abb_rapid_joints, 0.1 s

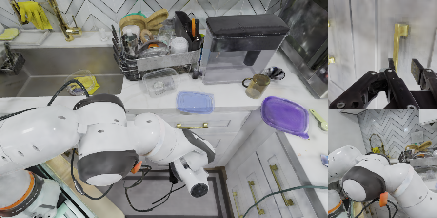R joints -43 71 2 -85 78 132 -59, 561 -306 -342, 59 47 -66, 51 41 75, 30. Camera 163 -448 569, 49 36 -79, 59 -81 0
MoveAbsJ [-43.0,70.7,2.4,-85.3,78.5,131.9,-59.5], vmax, fine, tool0;
g_MoveTo 30.3;

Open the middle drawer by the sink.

MoveAbsJ [-40.3,76.2,3.2,-79.2,79.3,134.1,-57.8], vmax, fine, tool0;
g_MoveTo 30.1;
